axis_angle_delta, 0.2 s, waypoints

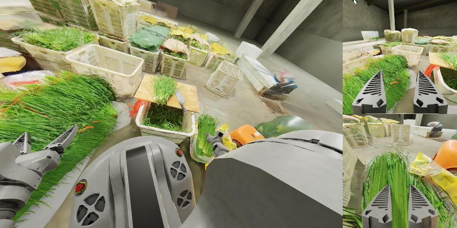R 232 -676 206, 51 -57 -64, -74 -67 1, 63. L 338 271 546, 93 3 -36, 3 -100 -2, 119. Base. Head -25 54. Camera 45 -4 959, 51 -39 -77, -36 -91 22

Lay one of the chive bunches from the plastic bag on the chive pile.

right position: 0.0 0.2 -0.2; rotation: 0.09 0.11 0.99 0.5; gripper: 5.4
left position: 0.0 0.0 0.0; gripper: 11.9
base: 0.0 0.0 0.0
head: 0.0 -0.1
